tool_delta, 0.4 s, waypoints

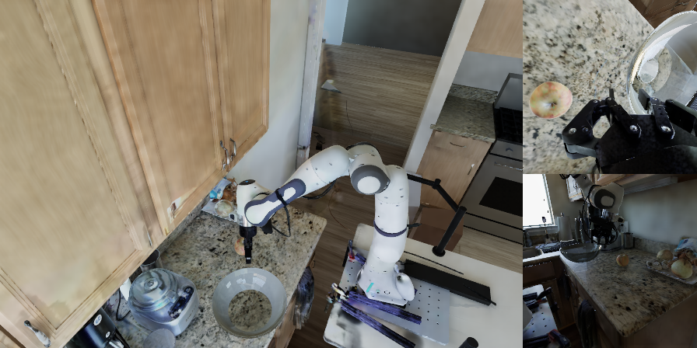R -54 1140 818, 1 93 -36, 2 -36 -93, 49. Camera 1273, 0 64 77, 100 0 0

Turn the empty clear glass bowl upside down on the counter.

R506515499496501497501
